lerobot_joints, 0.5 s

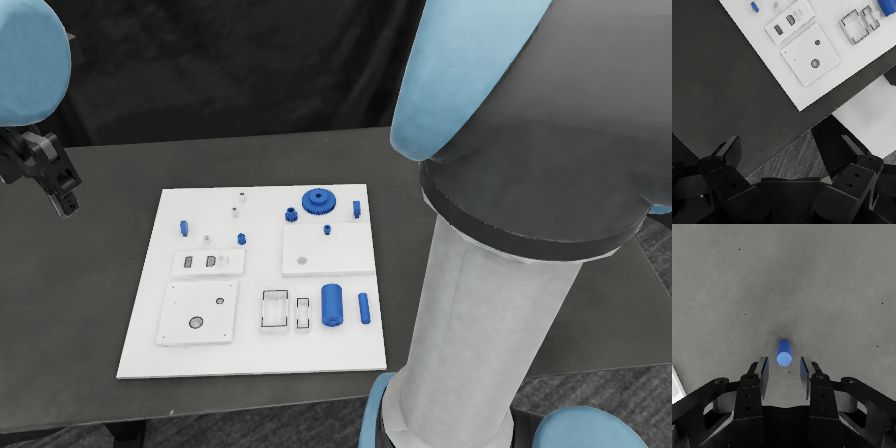R joints -206 -88 133 -135 -90 -5, 413 -298 80, 1 0 -100, -36 -93 0, 30. L joints -204 -117 116 -90 -90 17, 331 250 321, 2 0 -100, -66 -75 -1, 85. Camera -130 2 726, 67 -10 -74, -15 -99 0
{"right_j1.pos": -205.5, "right_j2.pos": -88.3, "right_j3.pos": 133.0, "right_j4.pos": -135.0, "right_j5.pos": -89.9, "right_j6.pos": -4.5, "right_grip.pos": 35, "left_j1.pos": -204.3, "left_j2.pos": -117.1, "left_j3.pos": 115.7, "left_j4.pos": -89.5, "left_j5.pos": -89.7, "left_j6.pos": 17.1, "left_grip.pos": 100}

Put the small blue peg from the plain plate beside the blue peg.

{"right_j1.pos": -197.9, "right_j2.pos": -84.5, "right_j3.pos": 128.9, "right_j4.pos": -134.9, "right_j5.pos": -90.0, "right_j6.pos": 3.1, "right_grip.pos": 35, "left_j1.pos": -204.3, "left_j2.pos": -117.1, "left_j3.pos": 115.7, "left_j4.pos": -89.5, "left_j5.pos": -89.7, "left_j6.pos": 17.1, "left_grip.pos": 100}
